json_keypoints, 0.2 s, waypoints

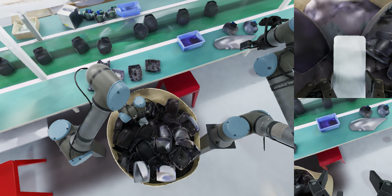R 367 -537 425, 47 0 -88, 0 -100 0, 88. L 187 45 -182, -4 -3 -100, 43 -90 1, 66. Camera -239 13 1098, 43 -1 -90, -1 -100 0
{"right": {"points": [311.1, -536.1, 531.0, 367.1, -482.7, 424.7, 366.9, -590.3, 425.0]}, "left": {"points": [191.4, 48.0, -62.6, 205.4, 6.1, -182.2, 168.1, 83.7, -182.7]}}

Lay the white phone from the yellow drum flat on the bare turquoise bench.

{"left": {"points": [194.2, 52.0, -45.8, 199.6, 28.3, -165.5, 179.8, 69.4, -165.9]}}
